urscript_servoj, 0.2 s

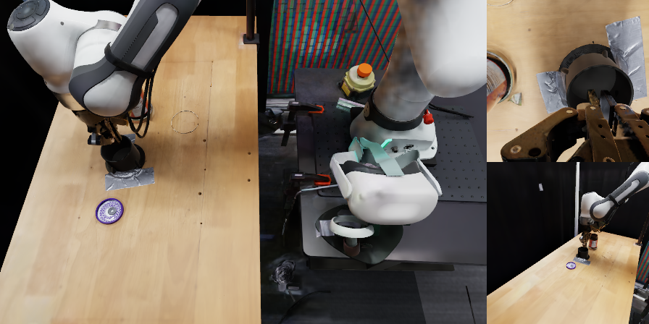R joints 0 35 10 -99 -7 133 13, 660 102 100, 0 0 -100, 1 100 0, 10. Camera 320 480 745, 3 -46 -89, -100 -7 0
servoj([-0.0026, 0.6038, 0.1741, -1.7325, -0.1306, 2.3291, 0.2273])
rq_move(225)

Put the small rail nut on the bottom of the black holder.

servoj([0.0079, 0.6109, 0.1748, -1.7064, -0.1362, 2.3129, 0.2322])
rq_move(254)
